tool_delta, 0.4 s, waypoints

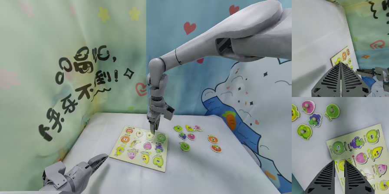R 54 531 444, -1 100 0, -54 0 -84, 32. L -196 515 275, 34 50 80, 35 -85 39, 0. Base. Camera 584, 0 54 84, 100 0 0

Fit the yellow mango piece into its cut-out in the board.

R610387495500502497502 L500500500500500500500 B500500500
